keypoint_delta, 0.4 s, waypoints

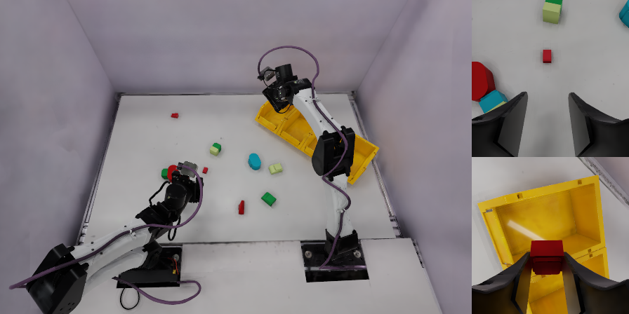R 185 794 733, -13 77 62, 77 -32 55, 31. L -137 844 400, 27 38 89, 96 -2 -28, 49. Camera 931, 1 86 51, 100 -1 0

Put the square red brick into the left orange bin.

R500585525531487525482504490 L509483476446528515431531474
